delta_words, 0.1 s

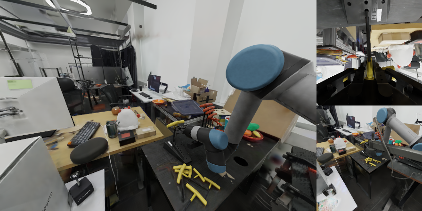R 136 385 579, -45 35 82, -89 -7 -46, 12. Camera 568, 0 36 93, 100 -1 0

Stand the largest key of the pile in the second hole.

R left 1 down 3 away 1 tipaway 0 close 12
